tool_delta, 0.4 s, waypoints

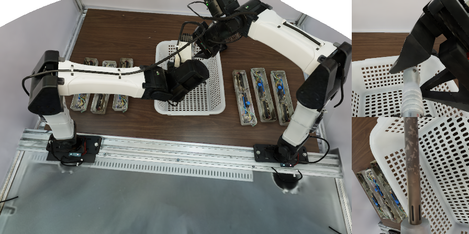R 66 567 511, -56 80 20, 67 58 -46, 44. L 50 549 451, 25 35 90, 97 -10 -23, 19. Camera 776, 1 92 40, 100 -1 0

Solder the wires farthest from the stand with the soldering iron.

R497499464502500496501 L503500499500500499481
